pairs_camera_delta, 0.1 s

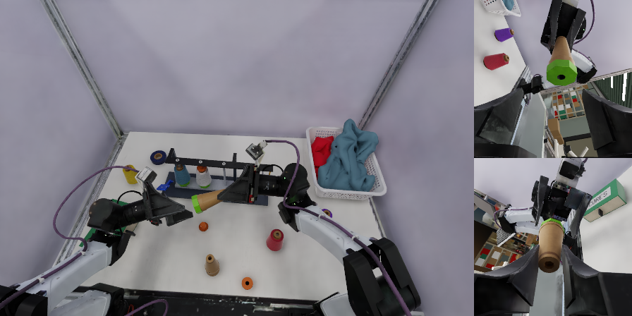R -38 98 638, -99 -10 -4, -5 8 100, 32. L -145 141 642, 95 -30 9, -4 -40 -92, 89. Camera 849, 0 -63 -77

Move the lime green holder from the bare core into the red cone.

R: position x=+1 y=+6 z=+7 rotation rx=-2.1 ry=+0.4 rz=-0.4 grip=-32 | L: position x=+1 y=-2 z=-5 rotation rx=+1.8 ry=+0.3 rz=-1.4 grip=+1
